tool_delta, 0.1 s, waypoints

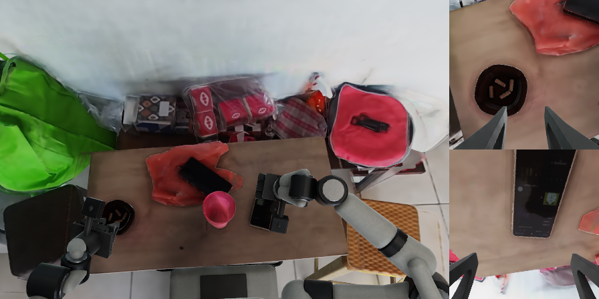R 150 920 273, 3 98 21, -98 -1 18, 89. L -305 890 176, 20 78 59, 96 -3 -28, 36. Camera 1048, 0 92 40, 100 1 0

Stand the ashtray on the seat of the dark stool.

R509513520500503501500 L484501518500497500499
